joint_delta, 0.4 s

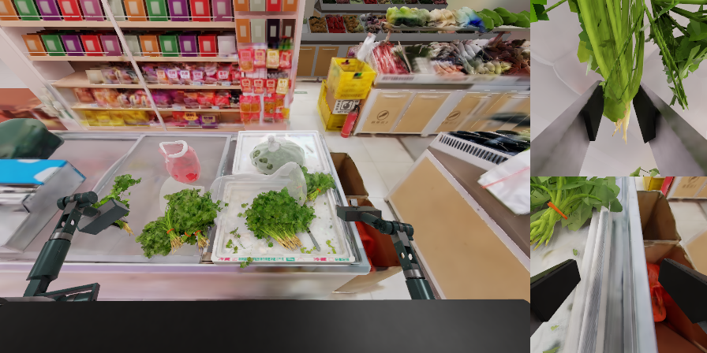R joints -101 78 98 -101 20 46 -9, 586 -403 57, 71 1 -70, 1 -100 0, 80. L joints -99 -71 77 -77 -19 77 -29, 519 688 23, 24 2 -97, 70 -70 15, 28. Torso joints 312. Base. Camera 109 2 824, 66 0 -75, 0 -100 0

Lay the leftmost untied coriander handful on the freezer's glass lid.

R493500499471502530500479 L500500502507500501498533
